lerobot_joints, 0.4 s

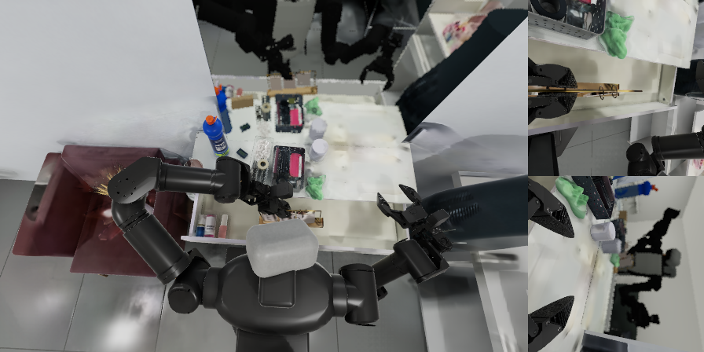R joints -1 -9 -58 -138 10 55 91, 377 -436 126, 88 39 -26, 40 -92 0, 92. L joints 55 140 63 -133 104 32 -8, 265 -60 75, -11 -63 -77, -99 2 12, 4. Camera 58 32 1018, 36 2 -93, 6 -100 0
{"right_j1.pos": -0.9, "right_j2.pos": -9.0, "right_j3.pos": -57.9, "right_j4.pos": -137.5, "right_j5.pos": 9.6, "right_j6.pos": 55.0, "right_j7.pos": 90.9, "right_grip.pos": 100, "left_j1.pos": 54.8, "left_j2.pos": 140.0, "left_j3.pos": 62.7, "left_j4.pos": -133.0, "left_j5.pos": 104.4, "left_j6.pos": 32.0, "left_j7.pos": -8.1, "left_grip.pos": 4}

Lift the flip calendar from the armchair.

{"right_j1.pos": -0.9, "right_j2.pos": -9.0, "right_j3.pos": -57.9, "right_j4.pos": -137.5, "right_j5.pos": 9.6, "right_j6.pos": 55.0, "right_j7.pos": 90.9, "right_grip.pos": 100, "left_j1.pos": 48.1, "left_j2.pos": 153.0, "left_j3.pos": 54.0, "left_j4.pos": -135.4, "left_j5.pos": 111.7, "left_j6.pos": 25.6, "left_j7.pos": 5.5, "left_grip.pos": 0}
